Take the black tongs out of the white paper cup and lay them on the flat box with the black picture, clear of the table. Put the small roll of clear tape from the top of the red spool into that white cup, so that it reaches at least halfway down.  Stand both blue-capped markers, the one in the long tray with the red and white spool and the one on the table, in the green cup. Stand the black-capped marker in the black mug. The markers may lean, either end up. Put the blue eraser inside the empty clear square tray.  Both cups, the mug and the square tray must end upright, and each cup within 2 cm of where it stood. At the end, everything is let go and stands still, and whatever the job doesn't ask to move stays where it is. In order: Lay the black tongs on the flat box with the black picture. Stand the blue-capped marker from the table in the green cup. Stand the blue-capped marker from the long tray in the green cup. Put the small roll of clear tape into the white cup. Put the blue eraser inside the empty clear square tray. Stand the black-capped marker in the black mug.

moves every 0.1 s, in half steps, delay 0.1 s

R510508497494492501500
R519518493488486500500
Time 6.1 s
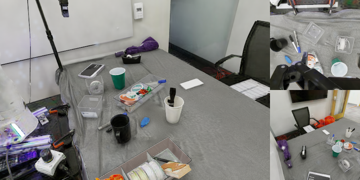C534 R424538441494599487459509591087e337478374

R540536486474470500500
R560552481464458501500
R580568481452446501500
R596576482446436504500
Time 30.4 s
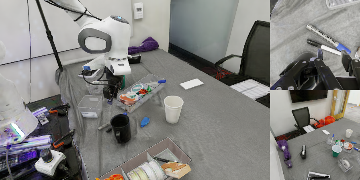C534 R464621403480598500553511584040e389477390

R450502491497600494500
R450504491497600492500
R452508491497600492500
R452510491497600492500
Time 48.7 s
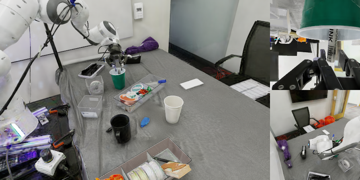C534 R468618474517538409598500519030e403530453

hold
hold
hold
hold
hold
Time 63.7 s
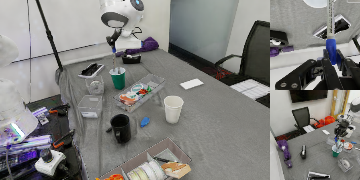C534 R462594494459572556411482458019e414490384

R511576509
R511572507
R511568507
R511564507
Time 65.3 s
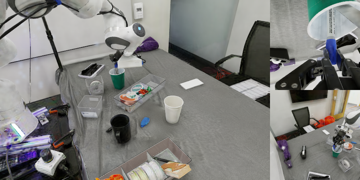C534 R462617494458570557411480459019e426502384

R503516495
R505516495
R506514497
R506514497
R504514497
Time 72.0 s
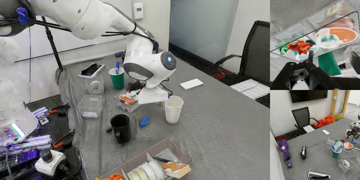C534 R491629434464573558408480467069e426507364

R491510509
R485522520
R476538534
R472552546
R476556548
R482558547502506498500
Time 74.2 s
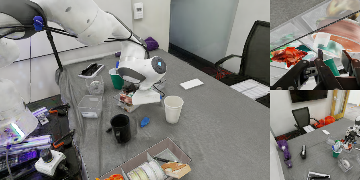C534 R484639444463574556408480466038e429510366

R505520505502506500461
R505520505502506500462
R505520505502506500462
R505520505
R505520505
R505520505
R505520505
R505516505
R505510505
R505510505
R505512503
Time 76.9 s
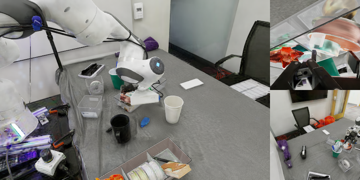C534 R482638444464574557408480467061e428508366

R499456480500502498514
R505456477500502500510
R516462473500500500507
R524464472
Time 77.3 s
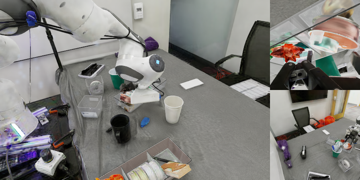C534 R484636441466574557407481469074e427507365

R530470471
R532476469
R521482475
R512486482
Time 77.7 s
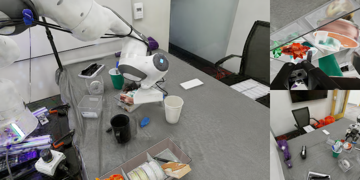C534 R488633438467574558406482470074e426507365

R503488490
R499490492
R499490492
R499490492
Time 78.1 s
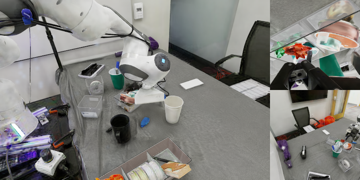C534 R488633438466574558407481469074e426507365

R501492492
R501494494
R501498496
hold
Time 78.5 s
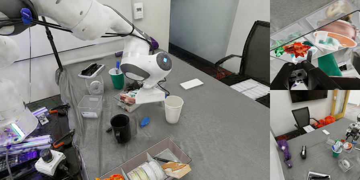C534 R489632437465574557407481468074e426507364

hold
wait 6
R497484507498506500500
R493468511494512499500
R490456516483526496500
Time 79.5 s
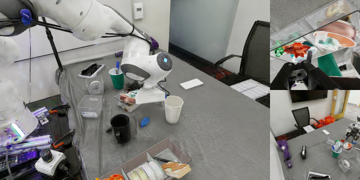C534 R489631438465574558407480470074e425505365

R484448514473538494500
R475456512460552491500
R467466507452560491500
R464482501446568489500
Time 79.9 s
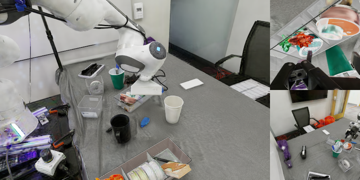C534 R490626442477581554403478491074e421499370

R463494497444570488500
R466502491442572488500
R471504484443572486500
R479502479447566485500
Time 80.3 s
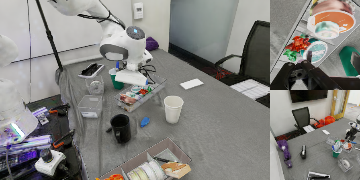C534 R486628446494593536406483528074e413490382

R485500478453560484500
R491494477464548487500
R495492478472540488500
R499486480484526488500
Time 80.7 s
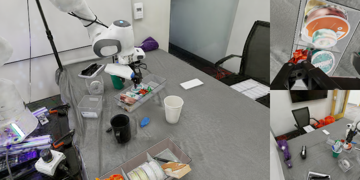C534 R484630446504599515416495554074e409487394

R501484480490516489500
R499484480497510490500
R499484480497506492500
R498484484499506492500
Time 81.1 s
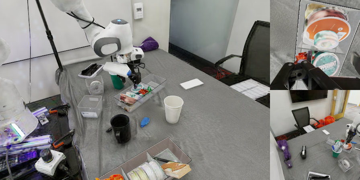C534 R485630445505599512418497557074e407486396

R496484486499504492500
R492484489499504494500
R493488493
R495492497
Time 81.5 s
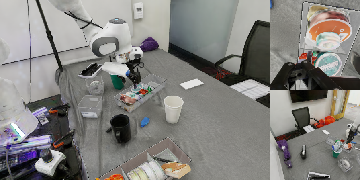C534 R484628443508599512419500559074e406485396

hold
hold
R502504502
R502504502
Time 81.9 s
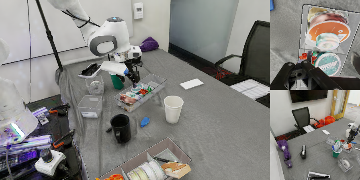C534 R484628443509599511419500559074e404484396

R503504504
R503504504
R503504504
R503504504
R503504504
R503504504
R503504504
R503504504
R503504504
R505502503
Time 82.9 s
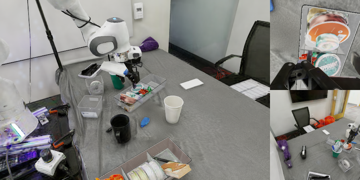C534 R483628443508599512420500559074e404484396

R505500503
R505500503
hold
hold
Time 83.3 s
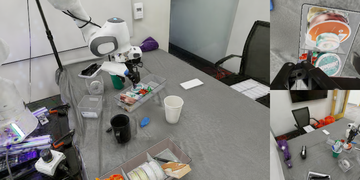C534 R484628443508599512420500559074e405485396

hold
hold
hold
R500514502
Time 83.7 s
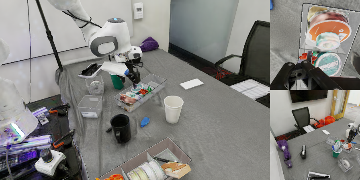C534 R484629444508599512419500559074e406486396

R503528504
R505546505
R507562507
R509564505
R510560503
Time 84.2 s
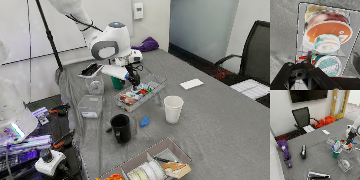C534 R484635445508599513419498559074e410488397

R512548500
R512536500
R512526498
R510520499
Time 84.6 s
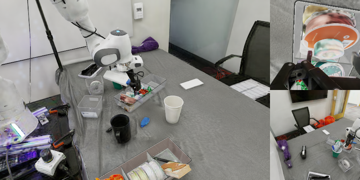C534 R484642446507599514419498559074e415492398

R508512497
R507506495
R505502493
R505500493
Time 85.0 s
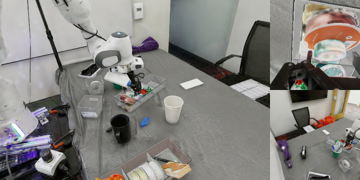C534 R485643446507599514419498559074e416493399

R505500493495500497460
R505500493495500497460
R503500495496500499460
R502500498498502498460
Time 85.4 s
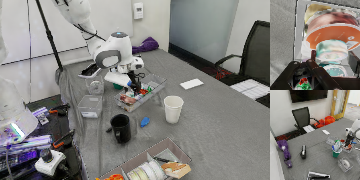C534 R485643445508599512419500558055e416493399

R500500498498502500460
R500500498498500500460
R500500498500500500460
hold
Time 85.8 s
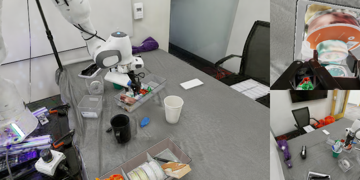C534 R485643445508599512419500558054e416493399

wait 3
R500496498
R500490498
R500490498
R500490498
R500492498
R500490498
R500490498
R500492498
R500492498
R498494498
R496496501
R494498501
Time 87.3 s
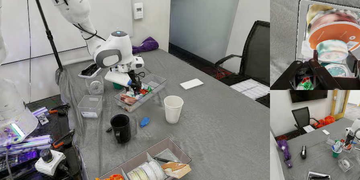C534 R486642445509599512419500559054e415493399

R492500501
R492500501
R494500499
R494500499
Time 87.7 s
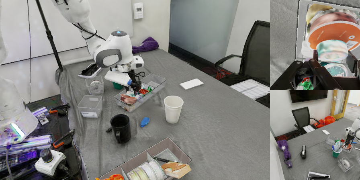C534 R486642446509599512419500558054e415493399

R495500497
R495500497
R497502496
hold
hold
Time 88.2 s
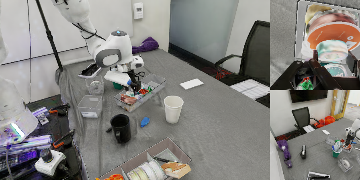C534 R485642445508599512419500558054e415492399

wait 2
R503482506
R503462510
R507426521
R510396529
R512386525496498501490
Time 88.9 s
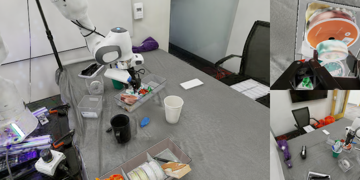C534 R486633447508599511418500557054e409488398

R513386518492496501490
R514412496486490502490
R517438479480486505490
R528462443469474506490
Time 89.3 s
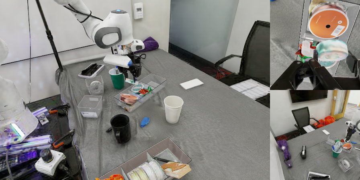C534 R486619445506600504415503553054e402483397

R542478413458464506490
R558488381447454508490
R568494363439448509490
R573500356435444511490
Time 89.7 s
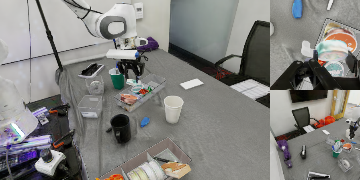C534 R491615425504597477405511530054e402483396

R577508356433442513490
R581520355431440514490
R583530355431440514490
R580546365435442513490
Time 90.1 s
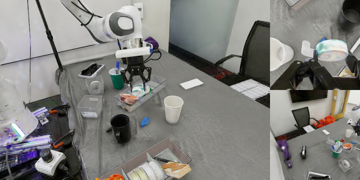C534 R499614399510584446401510497054e407486397

R575560374439446513490
R562584412453458511490
R551602444467470509490
R542624480478480505490
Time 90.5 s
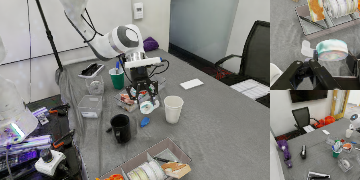C534 R504624383517570431403501476054e415493398

R536640499488486502490
R534632511494492499490
R533620516497494496490e563584544
R533584518499496494490e544564538
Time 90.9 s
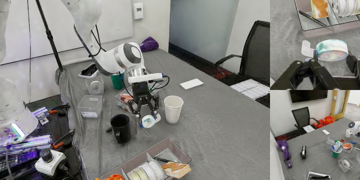C534 R505637381518568428404497473054e422500400

R533554518501496494490
R531532518501496494490
R529522518501496494490
R525522517501496494490
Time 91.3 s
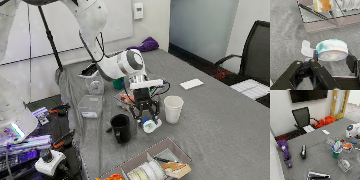C534 R507641381518567428404497473054e426505403

R520524515501496496490
R516524514
R511520509
R508512503
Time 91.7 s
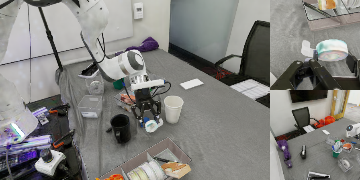C534 R508644383520567429404499472054e426506404

R504504499
hold
R500494500
R498494500
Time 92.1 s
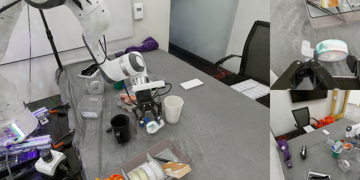C534 R509645383521567429404499472054e427507405

R496496501
R496496501
R496496501
R496496501
R496496501
R496496501
R496496501
R496496501
R496496501
R494496499
R494498499
R494500499
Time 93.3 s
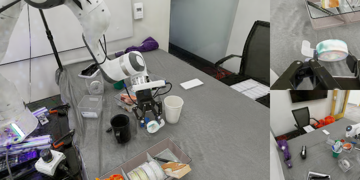C534 R510644383521567429404500472054e427507405

R494500499
R496500501
hold
hold
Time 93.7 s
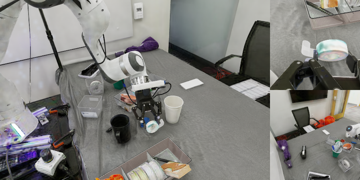C534 R509644383521567429404499471054e427507404

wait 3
R502512498
R502524498
R502532498
R504540499
R506542501
R510542501
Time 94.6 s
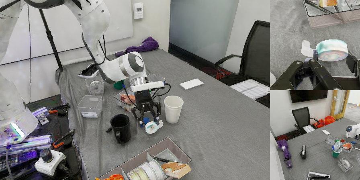C534 R507646383520567429404498471054e427507405

R514536502
R516528502
R520522501
R520520501
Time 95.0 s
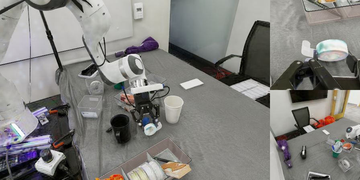C534 R507648383519567429404497472054e428508405

R518516501501500494519
R516512502501500494519
R514512500499500496519
R512510500499500496513
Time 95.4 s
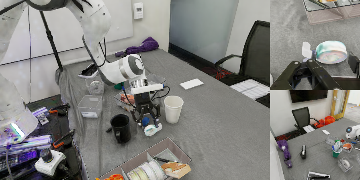C534 R507648383520567429404499472071e428509405

R512510500
R512510500
R512510500
R512510500
